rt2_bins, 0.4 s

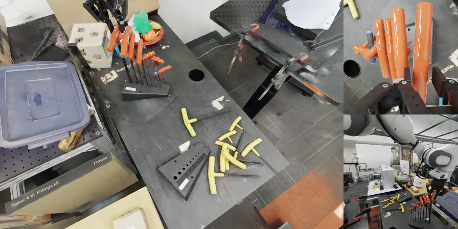R 593 -350 298, -3 23 -97, 61 -76 -20, 32. Camera 808 145 706, -30 -33 -89, -74 67 0

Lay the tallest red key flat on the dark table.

0 128 128 128 128 128 128 161
